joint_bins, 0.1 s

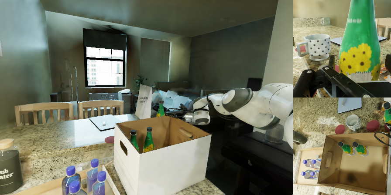R joints -38 83 29 -45 65 104 57, 816 -111 209, 52 85 0, 85 -52 -1, 83. Camera -7 479 549, 86 -48 -19, -48 -87 4

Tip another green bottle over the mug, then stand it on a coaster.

124 125 127 123 127 127 127 238
